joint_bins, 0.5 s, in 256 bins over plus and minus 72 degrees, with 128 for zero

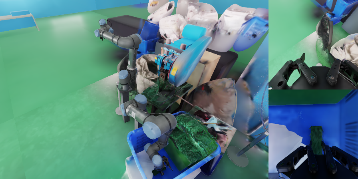R joints -174 -154 -119 4 102 -85, -25 -706 -241, 22 0 -98, 0 -100 0, 38. L joints 25 -83 -93 -72 71 41, -20 796 478, 15 46 -88, 94 -35 -3, 87. Camera -424 -998 1151, 32 68 -66, 91 -42 0

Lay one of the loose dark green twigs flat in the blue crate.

128 124 130 129 128 128 0 128 128 128 128 128 128 254
